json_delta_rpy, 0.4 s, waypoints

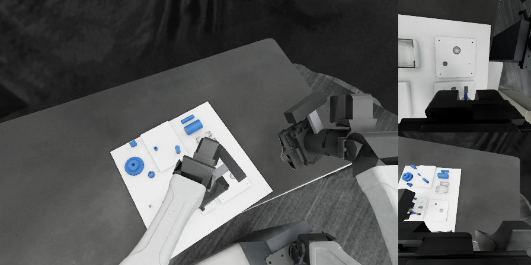R 239 -316 173, 54 11 -83, 18 -98 -1, 59. L 243 -53 51, -11 -25 -96, -98 -13 14, 7. Camera 147 0 762, 38 -18 -91, -43 -90 0

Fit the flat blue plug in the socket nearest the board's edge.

{"right": {"position": {"x": -0.4, "y": 0.1, "z": -0.6}, "rotation": {"roll": -0.1, "pitch": 0.4, "yaw": -0.2}}, "left": {"position": {"x": -5.2, "y": -5.7, "z": -5.4}, "rotation": {"roll": 0.3, "pitch": 2.8, "yaw": -0.5}, "grip": 0.00}}
